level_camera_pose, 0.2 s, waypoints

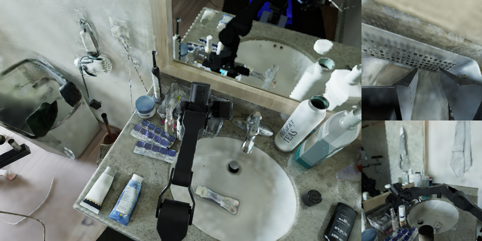R 116 727 500, 39 65 65, 92 -30 -24, 34. Camera 755, 0 86 52, 100 0 0
R529682375539565565592470476034

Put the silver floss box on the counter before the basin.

R526679376532565569595482473047
